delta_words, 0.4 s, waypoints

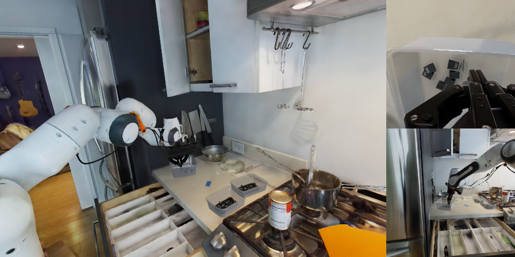R -125 524 1094, 6 98 21, -98 10 -19, 3. Camera 580, -2 25 97, 100 9 0

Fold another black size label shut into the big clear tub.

R right 17 down 12 away 5 cw 2 tipright 2 close 3
